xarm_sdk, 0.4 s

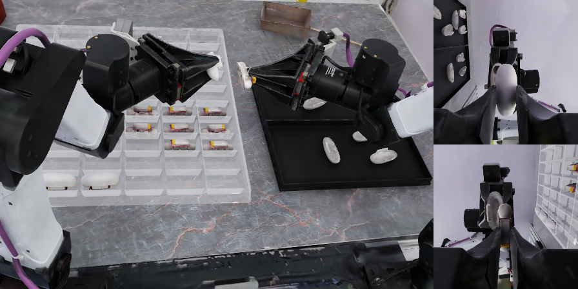R 309 -33 182, 50 87 -6, -2 -6 -100, 13. L 311 53 194, 62 -79 -1, 1 0 100, 22. Camera -266 190 713, 61 -20 -77, -12 -98 16
right.set_servo_cartesian([308.9, -32.8, 182.3, -93.3, -0.9, -29.9])
right.set_gripper_position(122)
left.set_servo_cartesian([310.9, 53.4, 193.9, 90.5, 0.4, 38.1])
left.set_gripper_position(218)

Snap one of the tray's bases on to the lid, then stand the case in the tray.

right.set_servo_cartesian([306.9, -32.5, 188.9, -91.1, 1.1, -35.0])
right.set_gripper_position(0)
left.set_servo_cartesian([306.1, 32.7, 187.1, 91.4, 0.9, 34.7])
left.set_gripper_position(0)
